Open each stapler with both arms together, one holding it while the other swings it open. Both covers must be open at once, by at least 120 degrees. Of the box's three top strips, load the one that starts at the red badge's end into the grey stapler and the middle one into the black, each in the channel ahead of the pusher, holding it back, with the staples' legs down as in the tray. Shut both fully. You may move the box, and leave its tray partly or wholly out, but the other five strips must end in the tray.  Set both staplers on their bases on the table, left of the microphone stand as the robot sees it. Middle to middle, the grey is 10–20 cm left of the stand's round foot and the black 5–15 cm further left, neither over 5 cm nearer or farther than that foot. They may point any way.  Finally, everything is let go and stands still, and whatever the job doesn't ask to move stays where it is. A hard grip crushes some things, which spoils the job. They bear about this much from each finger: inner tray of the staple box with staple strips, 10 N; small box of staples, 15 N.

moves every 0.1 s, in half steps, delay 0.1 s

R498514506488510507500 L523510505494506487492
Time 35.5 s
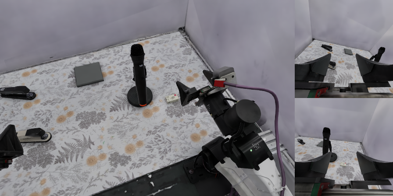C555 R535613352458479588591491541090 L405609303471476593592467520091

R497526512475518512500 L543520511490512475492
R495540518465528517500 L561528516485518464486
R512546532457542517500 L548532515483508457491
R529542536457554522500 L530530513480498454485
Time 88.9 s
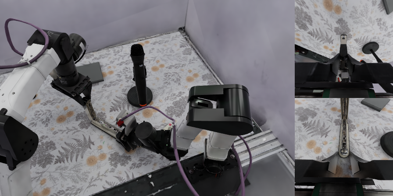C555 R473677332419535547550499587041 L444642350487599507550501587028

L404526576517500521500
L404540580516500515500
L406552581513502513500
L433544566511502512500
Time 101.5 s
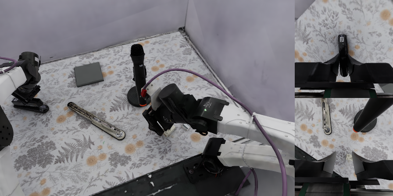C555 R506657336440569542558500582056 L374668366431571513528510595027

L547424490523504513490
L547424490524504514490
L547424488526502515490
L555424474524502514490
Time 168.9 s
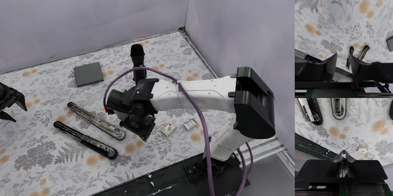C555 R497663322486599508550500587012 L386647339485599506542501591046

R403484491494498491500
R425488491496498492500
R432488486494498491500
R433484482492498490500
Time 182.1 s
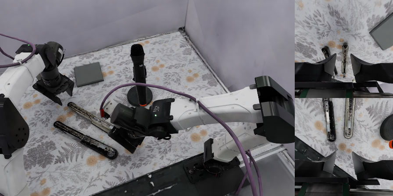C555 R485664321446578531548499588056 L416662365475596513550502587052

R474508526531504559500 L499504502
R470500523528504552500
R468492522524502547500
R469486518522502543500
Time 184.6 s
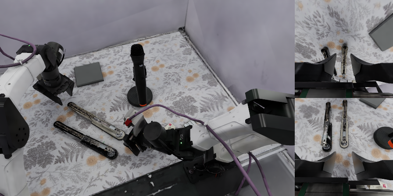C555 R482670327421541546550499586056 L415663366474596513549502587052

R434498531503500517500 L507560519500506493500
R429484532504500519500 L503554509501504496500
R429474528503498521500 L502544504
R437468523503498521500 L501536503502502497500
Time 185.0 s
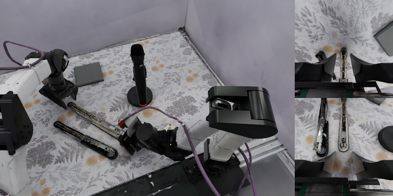C555 R476677331423541548552497586056 L416674367476597510550504586052

R446470520502498518500 L501522506
R452476519502496516500 L501504510
R458480516500496514500 L501498510
R464484515500498512500 L501496506
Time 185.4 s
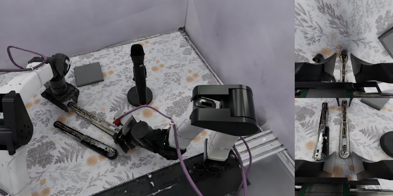C555 R472677333421538548552498586056 L416677367476597510550503586052

R468486512501498510500 L501498506
R468488512500498507500 L501498503
R471494515501498506500
R475494512
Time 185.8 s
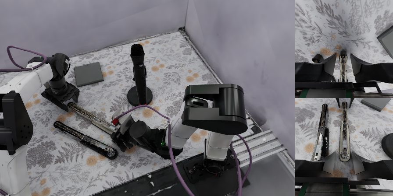C555 R469677334421537549552499585056 L416677367477597511551502586052

R481494511
R486494507
R487494506
R487494506
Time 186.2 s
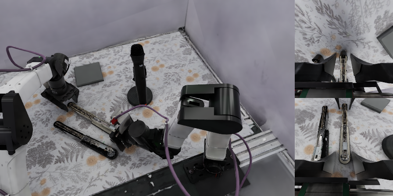C555 R469677334420536549552499585056 L416677367478597511551502586052

R487494506
R488494507
R491496503499498502460 L501498503500500500471
R496500499498498499460 L501496503500500500471
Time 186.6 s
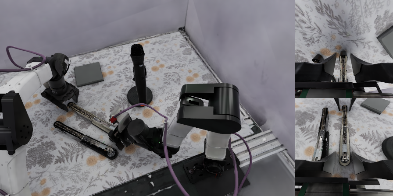C555 R467676335420535548551499586045 L416677367478597511551502586044

R499502497498500499460 L502498501500500500479
R501502498498500499461 L502498501500500500495
R501502498498500499460 L502498501500500500495
R501502498498500499460 L502498501500500500495
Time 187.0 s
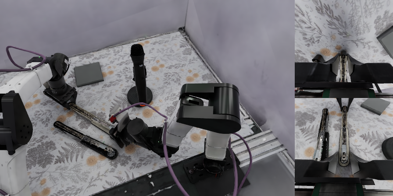C555 R467676336420535548552499586041 L416677367478597511551502586028

L502498501500500500505
hold
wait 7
L501484484493500500500
L501468469487500501500
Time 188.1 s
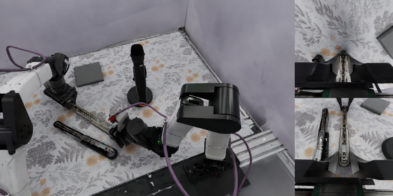C555 R467676336420535549552499586041 L416677367478597511551502586028

L505446463486500500500
L510434456484500502500
L518422452486500503500
L527412451489500502500
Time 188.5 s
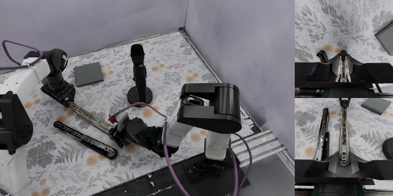C555 R467676335419535548551500586041 L417669366478597508551505586028

L525428454489500502500
L536422452492500502500
L546416449494502501500
L562412443497502501500
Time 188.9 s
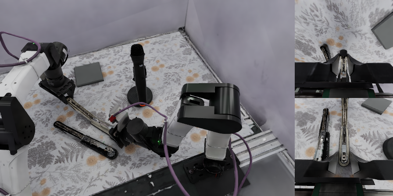C555 R467676335420535548551501586041 L419661365476597507550506586028

L575408437
L590412430497504493500
L600424425495504489500
L586446432494502487500
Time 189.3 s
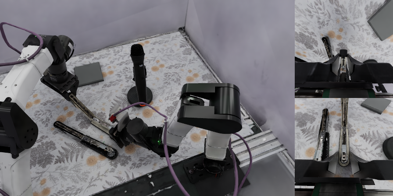C555 R467676335420535548552501586041 L428651360473596510551505586028

L591462435490500479500
L598472438487500470500
L590478444485500468500
L610484443486502460500
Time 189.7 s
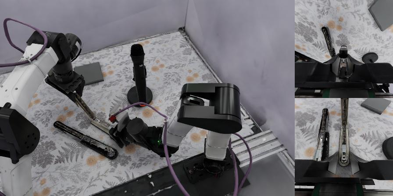C555 R467676335420535548552500586041 L436646355477597508550504587028

L624490443486504455500
L636502443486504452500
L641514447487504451500
L632530456487502451500
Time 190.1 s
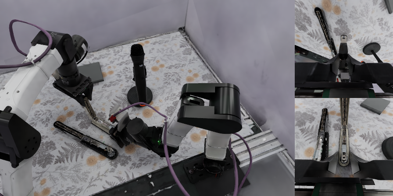C555 R467676336420535549552500585041 L449645348491600502552503585028

L621542465489500455500
R499502497500498500516 L607554475493498457500
R499502497499498502516 L596560482496498459500
R499502497499498502516 L569542500502496468500
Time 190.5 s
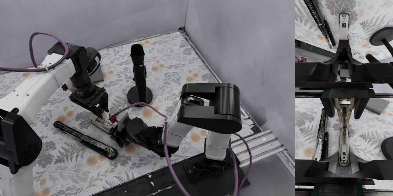C555 R467677335420536548551499586054 L464653339510599490553503585028

L558540502503496471500
R496494502 L553542499500496471500
R523500494498504492500 L548550493497498472500
R553508482493504481500 L537548491498498477500
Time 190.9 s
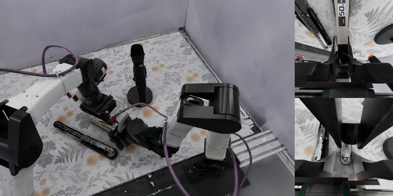C555 R467677335420537547550499586056 L469661337519597486552502585028

R559510479493504478500 L527532496499498483500
R568504473491506477500 L523534494498498484500
R565494471492506480500 L521540490495500485500
R572486466490508482500 L517554482490500486500
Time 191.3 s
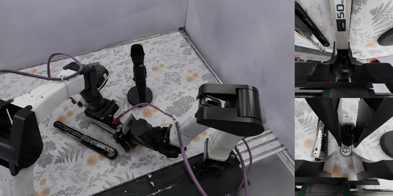C555 R475677332423544546549497587056 L471665336524596485552500585028

R577478467492508483500 L509564475486500488500
R581478472492512480500 L507554478487500491500
R584484474489514476500 L504542479487500494500
R574472479487518480500 L505524482491500496500
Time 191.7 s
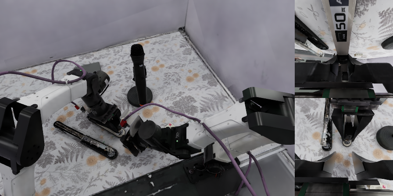C555 R484670325424549543548498588056 L473672335527595482552501586028

R560456482486520486500 L504512483493500496500
R534458492489520491500 L504510483493500496519
R519468500493516496500 L502510482493500496519
R514490507497514493500 L503508485493500496515
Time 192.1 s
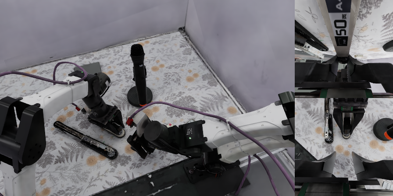C555 R490665321429556543551500586056 L473673334528594481552502586045

R511494509499512497500 L501504491
R501484510501512503500
R496478509501510506500
R494478508501508506500
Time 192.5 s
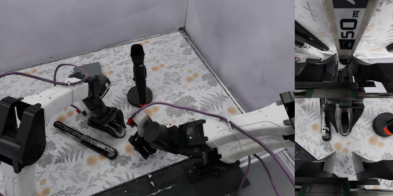C555 R492667322432559544553499584056 L473673333530593479552503586046

R492480504501504506500 L487498506508500513500
R495488504 L475496512515500524500
R497494501 L463492519523500537500
R498496499 L455486525528500545500
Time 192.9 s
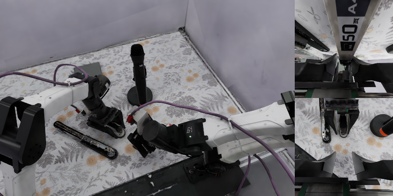C555 R492665322432557546556499583056 L471675334524595481552504586046

R498496499 L455476528533500548500
L456466531535500549500
L464464529530498539500
L465464532529496536500
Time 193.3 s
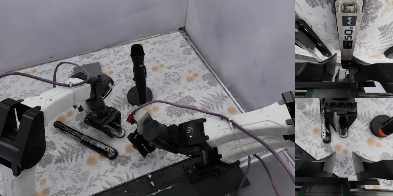C555 R492664322432557546556500583056 L467676335508599490553505585046

L464464529527496535500
L464462529528496533500
L474460526524498525500
L476458525524498525500
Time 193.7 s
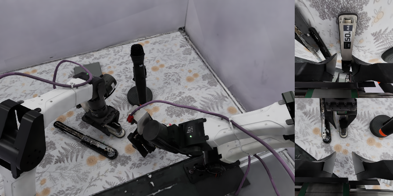C555 R492664322432557546556500583056 L464675337493600498552505585046

L475460524524498525500
L474460526525498528500
L474458526526498529500
L477458523523498523500
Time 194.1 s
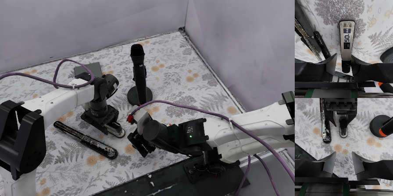C555 R492664322432557546556500583056 L461675339484599503553506585046

L481458521521496516500
L485458519517496511500
L489458517516496508500
L490460515514498507500
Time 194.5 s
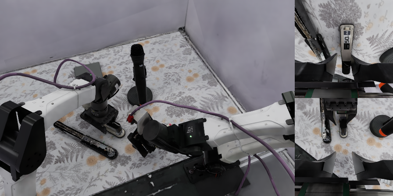C555 R492664322432557546556500583056 L460675339480598506552506585046

L490460515514498507500
L493464514513498506500
L495476511508498506500
L497492505
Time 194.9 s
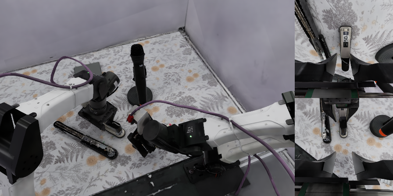C555 R492664322432557546556500583056 L459670342478597512551501586046

L498504499
L498508496
L501508498
L501508498
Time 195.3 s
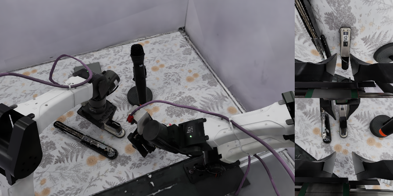C555 R492664322432557546556500583056 L459669341476596512551502586046

L503508499
L503508499
L503508499
L503506499
L501506498
L503506499
L501506506
L501506513
L501504517
L497502512498502499500
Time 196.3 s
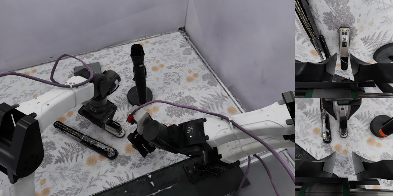C555 R491664322432557546556500583056 L459670342476596512551502586046

L494502506
L494502498
L495502497
L494502498
L494502498
L495502497
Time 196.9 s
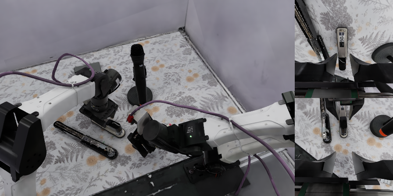C555 R491664322432557546556500583056 L460670343477596512551501586046

L495502497498502499460
L496500499498500499460
L497502498498500499467
L500502500498500499475
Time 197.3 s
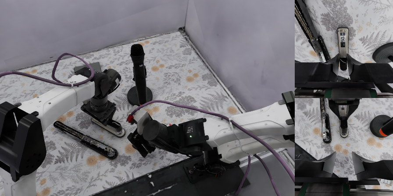C555 R491664322432557546556500583056 L459670343477597512552502585026

L501502498500500500475
L501502498500500500475
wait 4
L493474488493500503490
L484446477487498506490
L485446478487500506490
L492438509494508501490
L499442535502518497490
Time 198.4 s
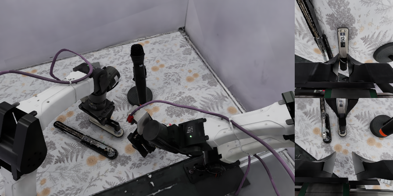C555 R491664322432557546556500583056 L458665342475597507552507585026

L499452559506532494490
L498462575506544494490
L492474574502552497490
L490482573499558497490
